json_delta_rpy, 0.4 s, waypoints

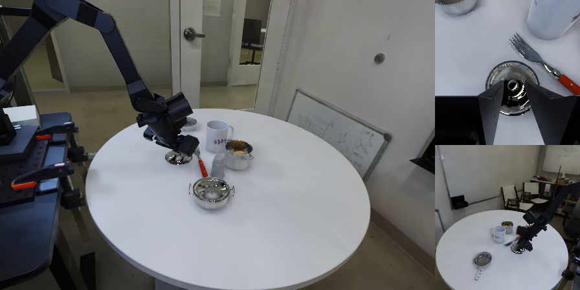R 447 36 35, 42 35 -84, 63 -77 -1, 31. Camera 313 -634 465, 33 79 -51, 94 -34 7

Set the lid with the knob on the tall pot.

{"arm": {"position": {"x": 0.1, "y": 0.3, "z": -5.8}, "rotation": {"roll": 0.0, "pitch": 0.0, "yaw": -0.4}, "grip": 0.27}}
